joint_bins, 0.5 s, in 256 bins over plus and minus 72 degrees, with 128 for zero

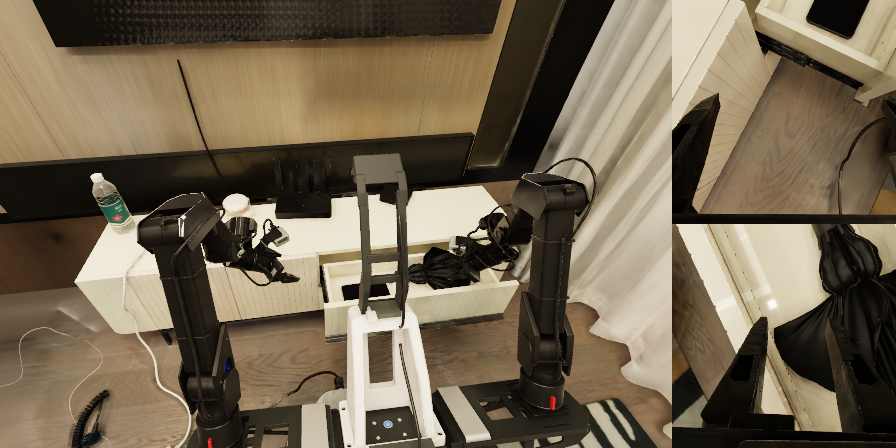R joints -11 90 -36 -10 40 -70, 310 -282 323, 31 53 -79, 92 -38 10, 34. L joints -13 86 -38 -18 -27 46, 338 200 371, 37 -62 -69, -87 -50 -1, 100. Camera -294 131 1066, 75 -8 -65, -11 -99 0

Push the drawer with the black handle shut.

145 109 160 108 98 172 13 128 128 128 128 128 128 255
